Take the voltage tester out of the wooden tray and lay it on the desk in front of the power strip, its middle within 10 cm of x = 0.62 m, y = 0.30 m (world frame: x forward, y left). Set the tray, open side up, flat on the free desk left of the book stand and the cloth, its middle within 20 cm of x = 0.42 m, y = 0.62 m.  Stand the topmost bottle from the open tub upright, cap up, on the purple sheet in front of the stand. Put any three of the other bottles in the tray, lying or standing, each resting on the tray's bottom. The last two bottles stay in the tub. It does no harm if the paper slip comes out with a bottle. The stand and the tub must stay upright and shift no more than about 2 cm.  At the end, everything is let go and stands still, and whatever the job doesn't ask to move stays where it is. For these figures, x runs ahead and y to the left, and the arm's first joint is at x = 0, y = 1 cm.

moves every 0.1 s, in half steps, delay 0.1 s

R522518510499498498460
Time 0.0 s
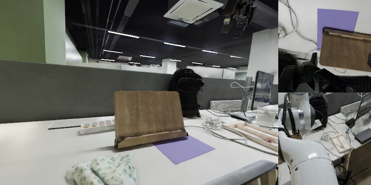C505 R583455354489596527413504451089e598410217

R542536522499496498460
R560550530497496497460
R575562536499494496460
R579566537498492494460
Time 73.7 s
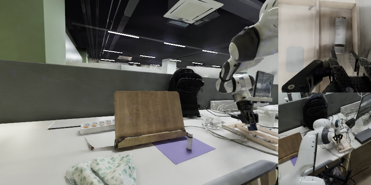C505 R675561407507591460402499480029e607457341

R464460526510550487500
R461472528510554487500
R459476532510556487500
R461476534510558487500
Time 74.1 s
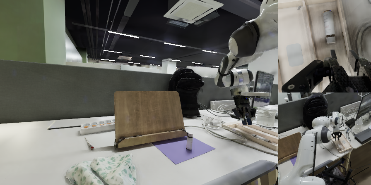C505 R670555413503593465400504501029e606453341

R463474537508558485500
R464474538508558485500
R463476540508558485500
R463478540510558484500
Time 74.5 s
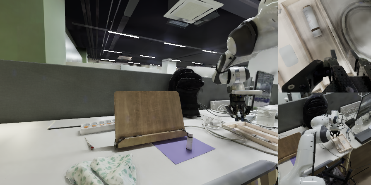C505 R664553419499596470404507528029e604453342

R463480540510558484500
R465484543513558484500
R465488543513558484500
R467492539513558484500
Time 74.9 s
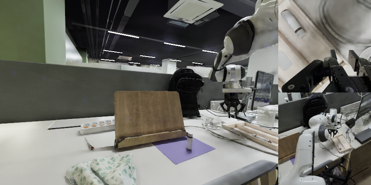C505 R658551426497597477416510553029e602452342

R467496536511558485500
R466498534511558485500
R466500534511558485500
R468502530511554485500
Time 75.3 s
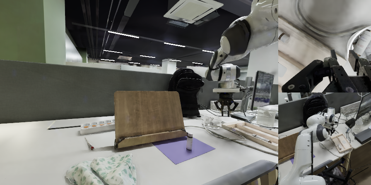C505 R652550434497599484433510574029e598452343

R476502521508544488500
R480502514507538489500
R487500509505534490500
R490500506505530490500
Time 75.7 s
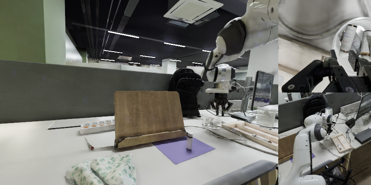C505 R648551439499599489449508586029e595451344

R491500505503528492500
R490500503503526492500
R493500501502520493500
R493502501502518493500
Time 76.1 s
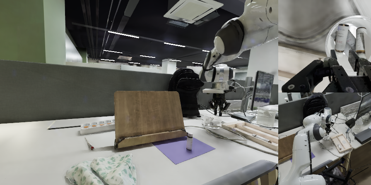C505 R646551442500600492459507591029e593451344

R493502501503520495500
R496502501503518495500
R497502497502514493500
R500502494500510494500
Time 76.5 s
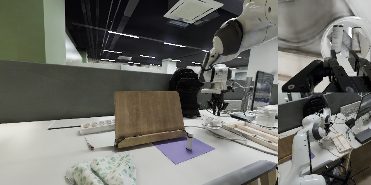C505 R644551443500600493465506593029e592451344

R501500492500508494500
R502500490499508496500
R504500489499508496500
R502500490499508496500
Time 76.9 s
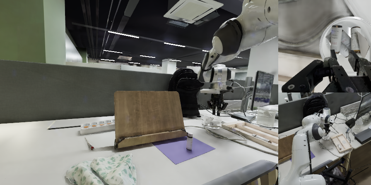C505 R644552443501600494466506594029e592451344

R502500493500506497500
R498498494
R499496496
R499496496
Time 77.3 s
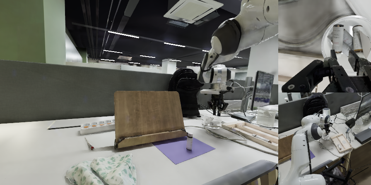C505 R645552443502600493469507595029e591451344

hold
hold
hold
hold
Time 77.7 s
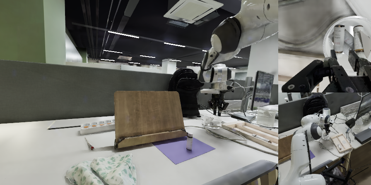C505 R645551442502600493469507595029e590449344

R498502504
R498502504
R500502503
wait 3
R497520505502498499500
R494540508506498498500
R492558507
R494570502
